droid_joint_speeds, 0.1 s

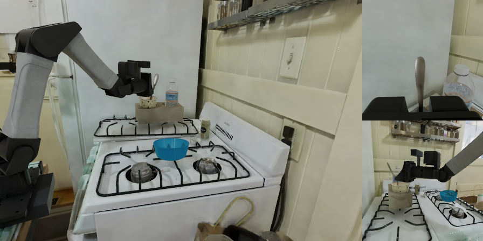R joints 31 110 64 45 -13 0, 462 321 205, 72 69 -2, 69 -72 -1, 6. Camera 175 -539 367, 44 84 -31, 89 -45 4

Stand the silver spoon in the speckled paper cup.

[-0.01, 0.02, 0.01, 0.01, -0.01, 0.00, 0.70]
